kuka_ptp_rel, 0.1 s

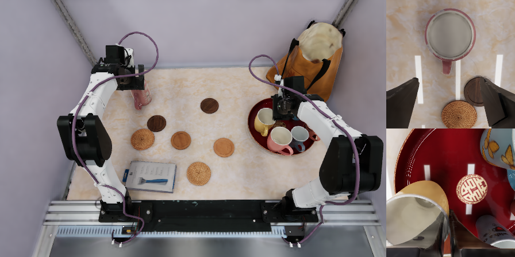R joints 2 90 63 -31 1 2, 365 -296 99, 51 0 -86, -1 -100 -1, 6. L joints -1 109 98 -40 -1 0, 486 309 167, 63 3 -78, 0 -100 -3, 86. Camera -107 17 855, 49 4 -87, 1 -100 -4

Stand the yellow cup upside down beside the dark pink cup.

R: PTP_REL {A1 -0.03, A2 0.09, A3 3.13, A4 -3.08, A5 -0.11, A6 -0.09}
R: GRIP(0.0)
L: PTP_REL {A1 -0.08, A2 -0.06, A3 -0.20, A4 0.07, A5 -0.03, A6 -0.09}
L: GRIP(87.2)
